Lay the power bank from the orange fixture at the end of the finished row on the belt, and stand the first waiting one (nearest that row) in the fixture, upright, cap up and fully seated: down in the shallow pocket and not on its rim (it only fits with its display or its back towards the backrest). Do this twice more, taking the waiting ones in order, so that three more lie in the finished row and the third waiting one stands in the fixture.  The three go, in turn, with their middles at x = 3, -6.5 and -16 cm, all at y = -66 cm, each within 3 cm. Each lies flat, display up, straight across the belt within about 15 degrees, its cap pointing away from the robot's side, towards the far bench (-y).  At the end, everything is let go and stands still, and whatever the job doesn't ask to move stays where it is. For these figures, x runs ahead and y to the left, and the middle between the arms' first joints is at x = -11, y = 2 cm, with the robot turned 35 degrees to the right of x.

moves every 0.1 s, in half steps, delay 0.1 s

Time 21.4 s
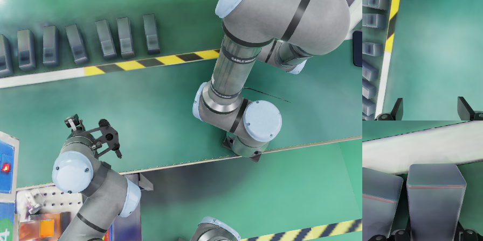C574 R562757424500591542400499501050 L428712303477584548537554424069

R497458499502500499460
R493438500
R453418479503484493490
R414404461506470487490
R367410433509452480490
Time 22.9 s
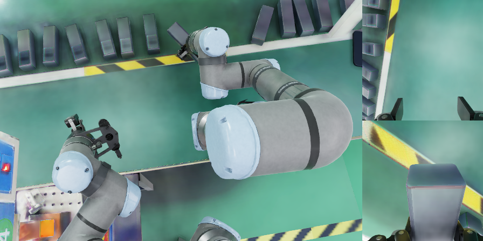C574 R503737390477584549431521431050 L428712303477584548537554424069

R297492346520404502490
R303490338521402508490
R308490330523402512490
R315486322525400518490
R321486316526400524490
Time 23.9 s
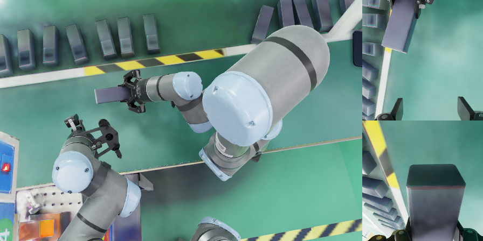C574 R446733339425565516517541410050 L428712303477584548537554424069

R405456336518438531490
R430458379511460519490
R449460414507478512490
R467472445503488505490
R480480470
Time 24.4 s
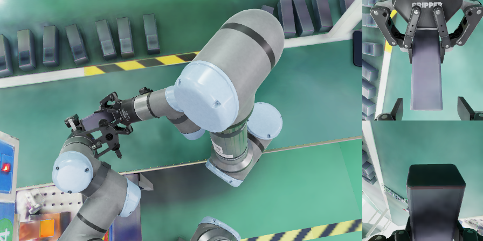C574 R433728316415552495536552423050 L428712303477584548537554424069

R489488486
R493492492
R496496498
R497496499
hold
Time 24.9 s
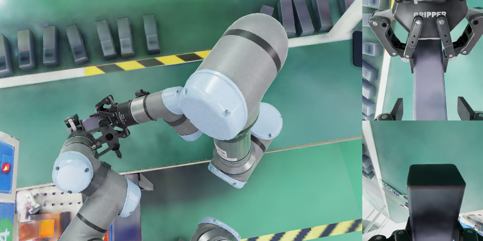C574 R431726314415552494537553424050 L428712303477584548537554424069

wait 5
L499508505
L495516512499500498500
L491538524
L486556536498500497500
L486558536
L487556533
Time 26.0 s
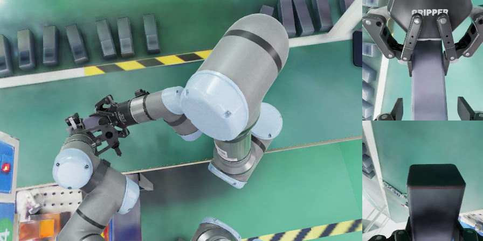C574 R430726314415552494537553424050 L428715305478585548537553424069

L491540524499500498460
L495524515500500500460
L497512507500500500460
L499504503
R500500500500500500521 L498500501500500500460
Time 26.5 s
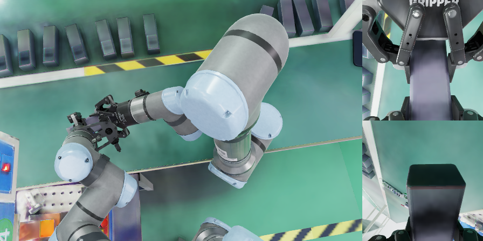C574 R431726314415552494537553424050 L426722309478585548538552424051

R502500499500500500521 L500500500500500500460
R509496499500500500521 L500500500500500500460
R513492499500500500521 L500500500500500500460
R533482501500500500520 L492498495
R548472502 L486496492
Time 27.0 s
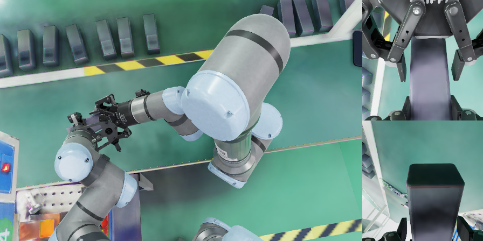C574 R431725314414552494537553424068 L426722309478585548538552424050

R549474508486522485500 L466490478499498503490
R545480513474544469500 L449486465
R536488518462570453500 L428490429491494531490
R528494520455588440500 L413496396484488559490
R525500522456600431500 L436500349468490587490
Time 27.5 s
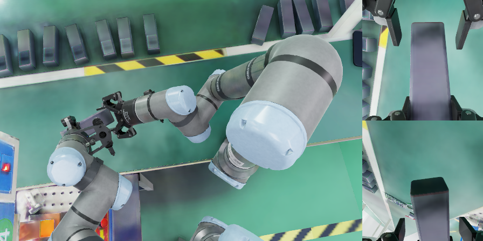C574 R437723315420561501530542414071 L421721304475585546536553423050

R524502521461608426500 L466500313455492604490
R525504518467610422500 L505494293445494607490
R527504514474612418500 L535490284440496606490
R528502511480614416500 L532486283435494594490
R528502509484614414500 L522486287433492584490
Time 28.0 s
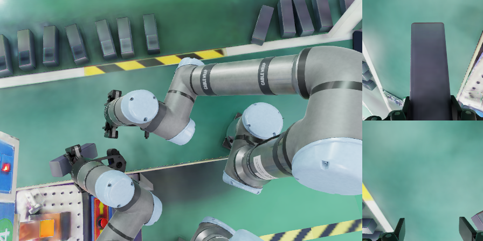C574 R440724318457588520489516402071 L416722278433570527513546412050

R530502508488618414500 L469498295430490562490
R530500508492620412500 L421510305427488546490
R530500503500620409500 L383524323433488528490
R530498499505620406500 L362534338442488516490
R528496493514610410500 L371536369458492508490
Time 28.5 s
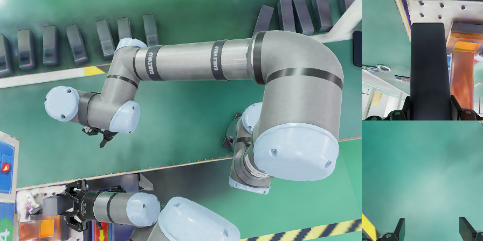C574 R444726319509597522445523419071 L411722251414550504506518402050

R526496489521602413500 L384532399472494503490
R520494490523578428500 L411524429485498502490
R515494491520560444500 L435516453491498501490
R510496494515538463500 L459510471
R505496497510522478500 L476504484
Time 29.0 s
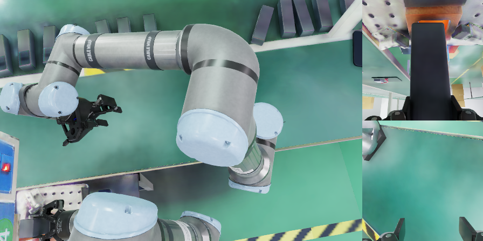C574 R448726318560580509430558459071 L393727234412547492509501400049

R503498498506512487500 L488502491
R502498499503506493500 L492500495
L496500498
hold
hold
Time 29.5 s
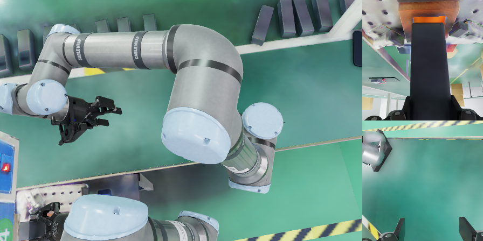C574 R448725318566575507431564466071 L391728232412547492509500400049

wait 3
L499500498
L496502498
L491506493
L488510491
L488516491501498502490
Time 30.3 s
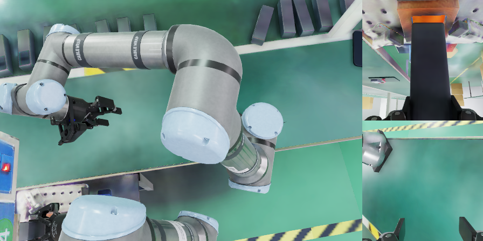C574 R448725318567574507431565467071 L391728232412547492509500400049

L489520493
L492522495
L496524498
L497522499
L500520500
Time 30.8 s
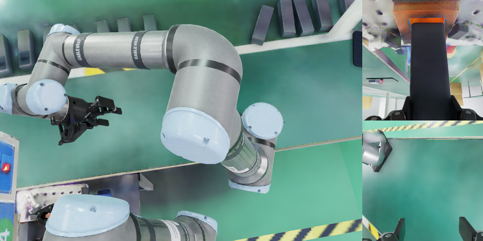C574 R448725318566574507431565466071 L389730231412547491510500401049

L500514500
L500508500
L500504500
hold
hold
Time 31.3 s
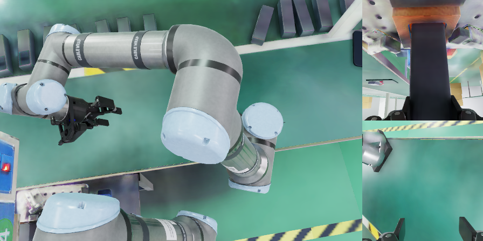C574 R448725318566574507431565466071 L389733231412546491510500401049

hold
hold
L501500502500500500520
L501500502500500500520
L508496502500500500520
L514494501500502500520
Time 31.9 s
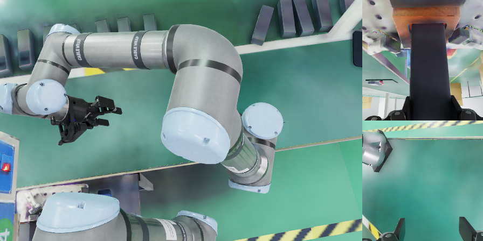C574 R448725318566574507431565467071 L389733231412546491510500401052

L530490503499502498514
L546484503
L547484505
L547486505
L533490504
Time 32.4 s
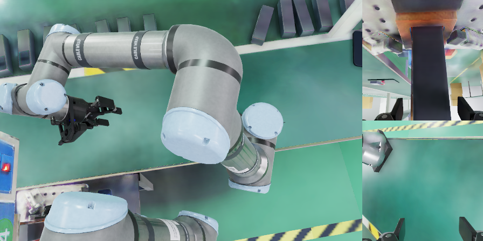C574 R448725318566574507431565467071 L393731231412547491510500400069

L522494501
L512498500
L507500500
hold
hold
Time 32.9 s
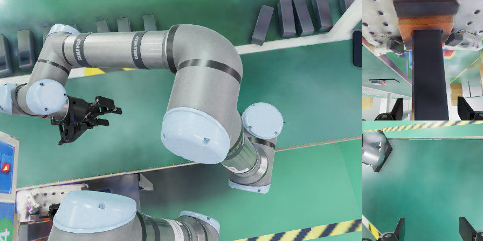C574 R448725318566574507431565467071 L396730232412547492510500400069

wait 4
L492502498
L485506498
L464512494
L444520492
L444522492
L447520492
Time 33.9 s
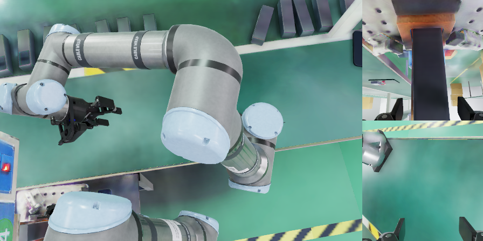C574 R448725318566574507431565467071 L393731231412547492510500400069

L462516495
L472512496
L485508498500500500460
L492504498500500500460
L497502499500500500460
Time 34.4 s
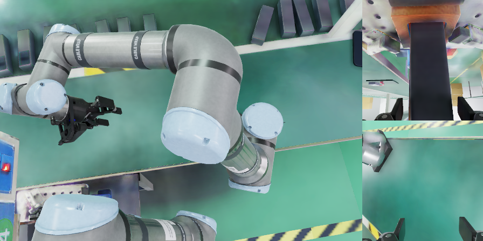C574 R448725318566574507431565467071 L388733231412547492510500400069

hold
L499502498500500500460
L500502500500500500460
L500502500500500500460
R498498497503506493500 L500496500500500500460
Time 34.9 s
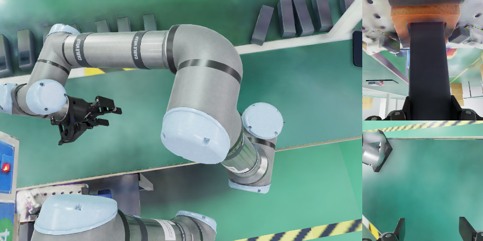C574 R448725318566574507431565467071 L388733231412547492510500400050

R497498495506512487500 L500492500
R492492486517528469500 L500476500
R488486479527542451500 L503462501
R482478469541560432500 L529454506
R475470461550574417500 L557454510
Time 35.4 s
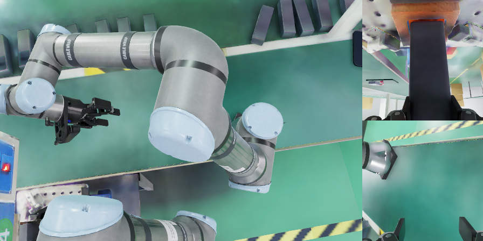C574 R447724317575566504436574477071 L388731231412547492510500400050

R467460459556584406500 L594454542489510502490
R459452459560590401500 L624454571481518504490
R451444461560594397500 L649452602468530509490
R445440465559598395500 L665448625459540513490
R438436467559596393500 L676442635453550519490
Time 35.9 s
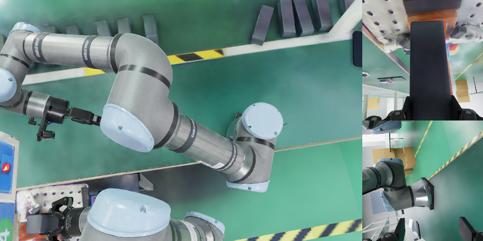C574 R442719311594527479478595522071 L402725239411545494503493400050

R432436468557594389500 L683436640451556522490
R436442466555582393500 L657424655453572526490
R439448464550572396500 L630414672458586527490
R453460468539554414500 L609406687460602531490
R465470472531538431500 L599400697462616534490
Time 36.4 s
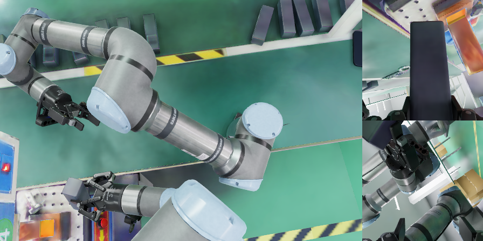C574 R434709305579490439544578544071 L426715261408536515473468409050

R479482480519524454500 L586404691467616538490
R487490487511514472500 L578408682471612541490
R493494492505508485500 L562424644478592537490
R498496497503504493500 L550440612483572531490
L533458571490546522490
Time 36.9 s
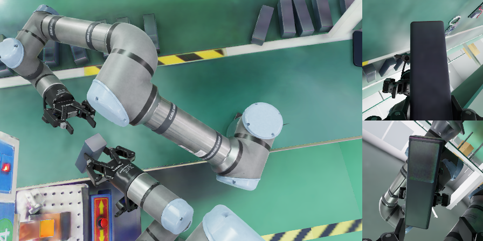C574 R430707302566480428566561544071 L438702289424528559437447443050

L520474542494528513490
L511484522498514508490
L503490510499506503490
L500494504
L499494503
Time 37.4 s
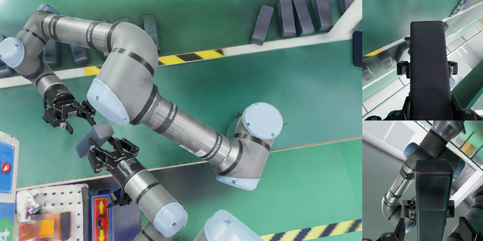C574 R430706302565479427567560544071 L442699296432525569433441456050

L498496501
hold
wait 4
R507500491499498498500
R513500483500496496500
R528494465499496494500
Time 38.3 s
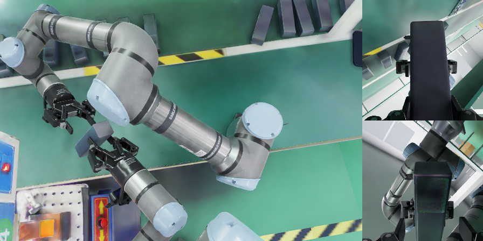C574 R430706302566480427567560544071 L441698296432525569433441456050

R544488448499496494500
R546486447
R543486451
R531490465501498497460
R519494477502500499460
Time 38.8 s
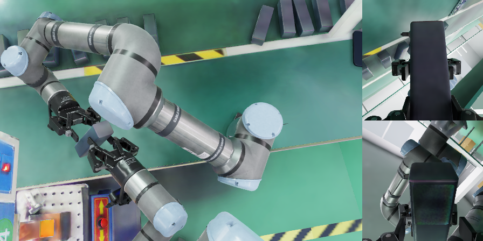C574 R436705296566477429568558545071 L441698296432525569433441456050

R509498488500500500460
R503498493
R501500497500500500460 L502500499500502500520
R500500500500500500460 L502500499500500500520
R497498507500500500460 L502500499500500500520
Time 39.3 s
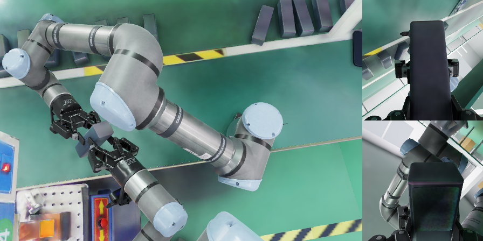C574 R437705294567477429568558545050 L441698296432525569433441456050

R494498513500500500460 L502500499500500500520
R483494531 L500500500500500500514
R473492549 L501500502
R487502587496488509490 L498502501503498493500
R503514619493474520490 L495504503508494486500
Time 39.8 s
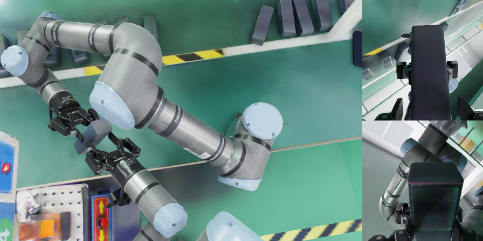C574 R436704296567478429567559545050 L442698296432525569433441456069

R539538651487452538490 L487512505516486465500
R568560674484432551490 L479516508524478446500
R591582688481414562490 L474524511535466421500
R600596696481400570490 L468530512541456404500
R608602697482390576490 L465534516545448392500
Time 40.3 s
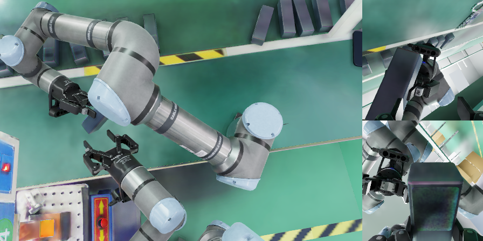C574 R441709316583487446545571554050 L440700296433531567427456447069

R608604694483384580490 L465536516547440384500
R606596686485386581490 L465536516546434382500
R605588680486392583490 L468534517545430380500
R598572672489406579490 L467532515542426379500
R595560667491416575490 L470530516540424379500
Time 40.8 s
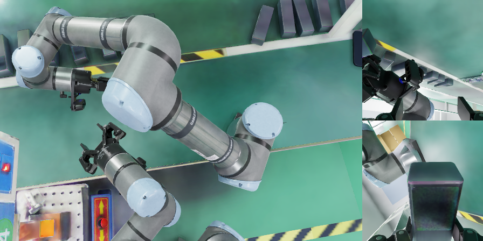C574 R459726347596529504473581551050 L434706299441557557441519421069

R587548658494430571490 L472530516535420379500
R580540650496438568490 L474528515533420380500
R572532641500446563490 L479524515527424389500
R567526632502450559490 L480520514523428398500
R567522628501454557490 L486516511517442420500
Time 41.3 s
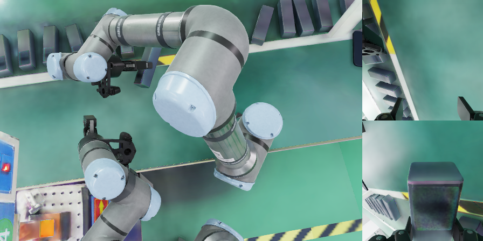C574 R472735371570563534429564529050 L430710302462578550500554416069

R568520622500456556490 L488512507512454437500
R577522629495458559490 L491508505508470458500
R582528635491458563490 L495506503504482475500
R586534653485456569490 L496504500502490487500
R587538669482452576490 L496502500501496495500
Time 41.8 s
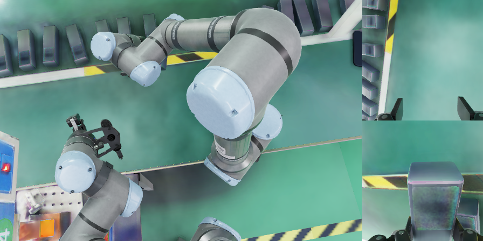C574 R482740390538581544408538510050 L429712303476584548535554423069

R574542661486456571490
R563544649493460562490
R543548612499472545490
R528556579503482528490
R515558549503490517490
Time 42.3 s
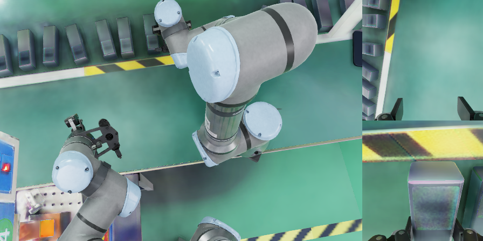C574 R493747412500591541401505488050 L428712303477584548537554424069

R507558531502494508490
R502548520
R500538512
R500526507498500501514
R500516504498500501513
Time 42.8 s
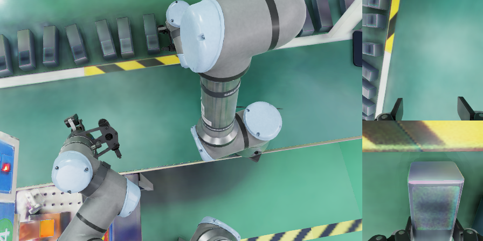C574 R494754417494591542401500484050 L428712303477584548537554424069

R501510502500500500513
R501504502500500500513
R501502502500500500513
hold
hold
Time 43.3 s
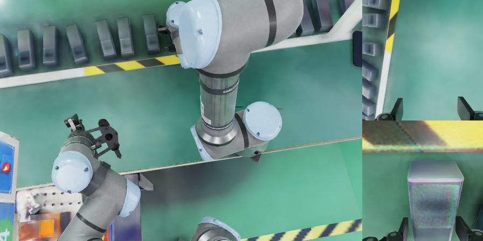C574 R494756418494591542401500484063 L428712303477584548537554424069

R500494500
R499484498
R501460497
R500438496
R540434497507508500500
R581436499512514500500
R640448505510524501500
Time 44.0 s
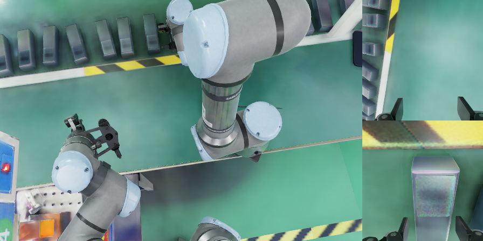C574 R495750417494591542401500485063 L428712303477584548536554424069

R688460511506530499500
R720474518502536499500
R738486521499540498500
R747494521497542499500
R750498521497542499500
